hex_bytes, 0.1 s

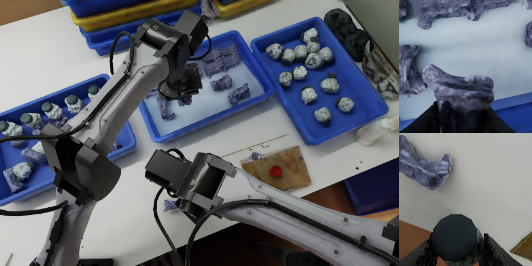R 10 607 59, 1 100 1, 68 -1 73, 39. L -42 601 333, 8 99 14, 97 -11 22, 33. Camera 702, 0 94 35, 100 0 0

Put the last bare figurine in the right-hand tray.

7DC8AB7FA8058057E9A877EC7EE89F81C7E87EEB62
